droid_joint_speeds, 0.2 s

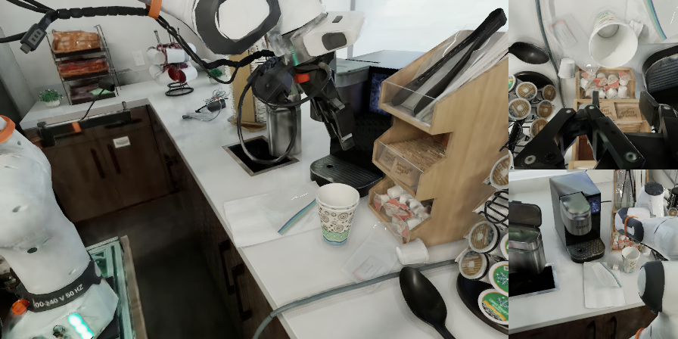R joints 5 -15 -22 -133 -5 142 1, 540 -165 259, 37 -7 -92, 27 96 3, 50. Camera 192 -551 488, 35 80 -49, 89 -45 -10

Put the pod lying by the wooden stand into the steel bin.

[-0.12, 0.50, -0.22, 0.29, 0.13, -0.16, -0.04, 0.43]
